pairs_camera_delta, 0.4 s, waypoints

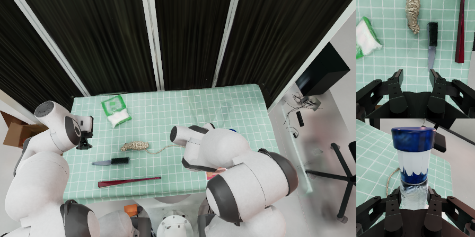R 239 140 1115, 79 23 56, 29 67 -68, 42. L -418 103 1030, 10 41 91, 10 90 -42, 49. Camera 1179, 0 -42 -91

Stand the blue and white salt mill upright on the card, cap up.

R: position x=-18 y=+58 z=-30 rotation rx=+13.2 ry=+16.2 rz=+8.9 grip=-40 | L: position x=+0 y=+0 z=+0 grip=-1
